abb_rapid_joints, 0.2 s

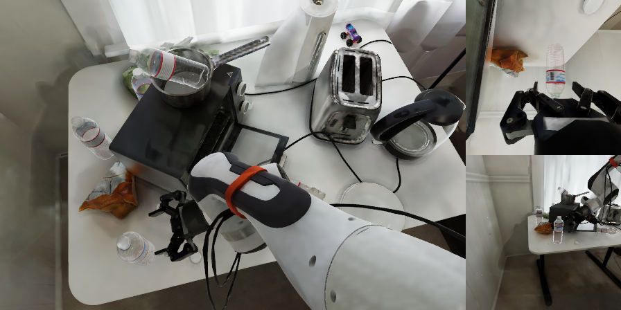R joints 24 20 4 -124 90 133 -137, 482 418 145, 0 86 -51, -100 0 -1, 86. Camera 322 268 856, 40 -10 -91, -26 -97 0
MoveAbsJ [24.1,19.7,3.6,-124.5,90.4,132.8,-137.4], vmax, fine, tool0;
g_MoveTo 86.2;

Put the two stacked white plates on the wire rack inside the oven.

MoveAbsJ [21.2,14.5,1.6,-130.7,88.7,128.6,-134.3], vmax, fine, tool0;
g_MoveTo 44.7;
